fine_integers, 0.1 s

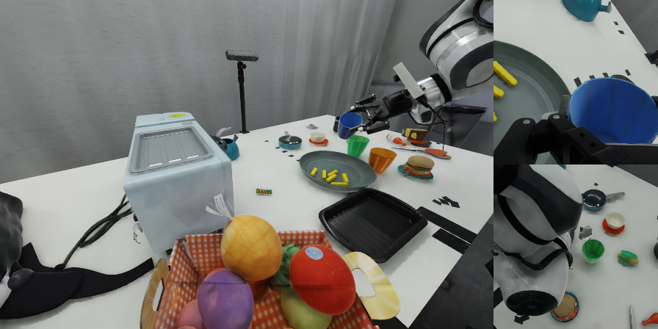R 645 -133 175, 76 43 -49, 65 -57 51, 72. Camera 404 517 361, 68 -53 -51, -63 -78 -2
64514,-13347,17503,22480,14320,15559,7217

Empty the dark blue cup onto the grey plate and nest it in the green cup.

64100,-16882,17740,24466,14121,16426,3274
